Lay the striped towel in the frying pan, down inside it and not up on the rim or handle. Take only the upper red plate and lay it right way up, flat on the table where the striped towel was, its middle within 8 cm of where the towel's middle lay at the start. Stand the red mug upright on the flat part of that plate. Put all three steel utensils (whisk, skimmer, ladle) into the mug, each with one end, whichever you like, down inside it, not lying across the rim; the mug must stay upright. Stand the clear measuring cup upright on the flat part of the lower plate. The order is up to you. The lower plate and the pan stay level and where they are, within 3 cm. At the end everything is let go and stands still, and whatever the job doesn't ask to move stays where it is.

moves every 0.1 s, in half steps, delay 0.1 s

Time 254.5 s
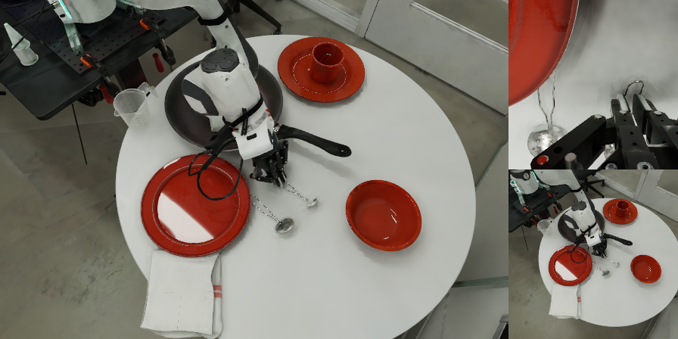C563 R519683335538588472558501581013e434553404

R495506503
R495506503
R495506503
R495506503
R495476503
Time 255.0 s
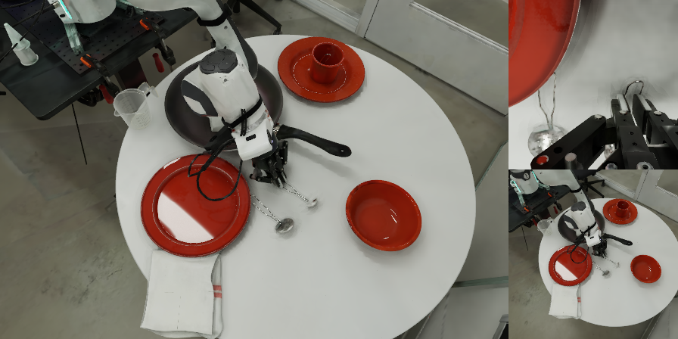C563 R519683334539588472558500581012e433553404

R495448503
R495424503
R497402507
R495412511
R491432519
R488454521505500507490
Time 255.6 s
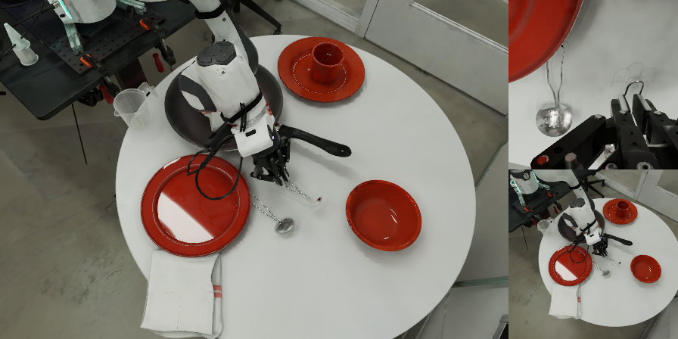C563 R520675332540587471558500581012e431549404

R488468521505500507490
R490472520503500505490
R491470519
R493468515
R497472510
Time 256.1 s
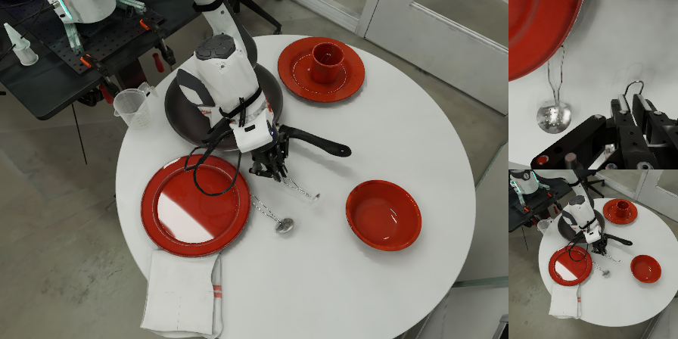C563 R519673334539588473558500582012e431546405

R499480506
R501490502
hold
R503506498
R505508497
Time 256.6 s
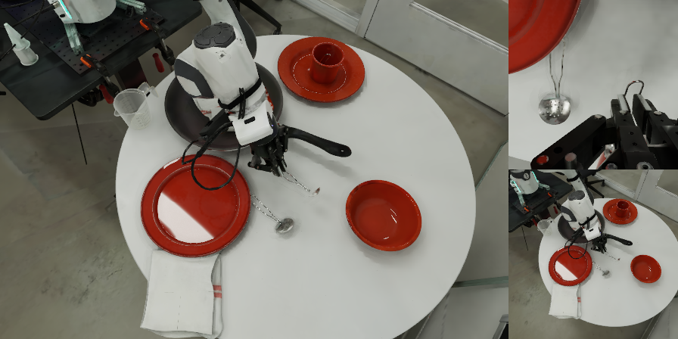C563 R518670335538589473557500582012e430542406

R505506497
R504506495
R504506495
R503506493
R504504492
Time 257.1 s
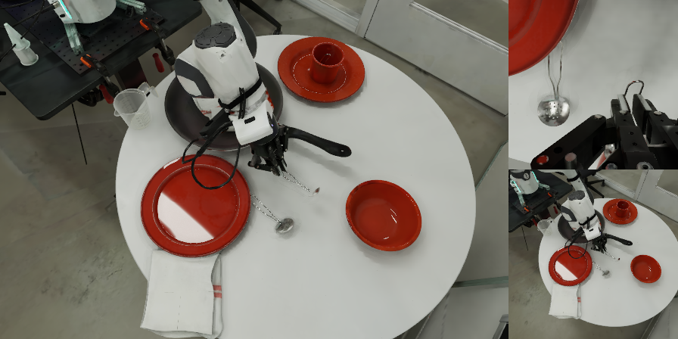C563 R518670336538589473558500581012e430542406

R505504494
R507502493
R507500495
R505500497
R503498498
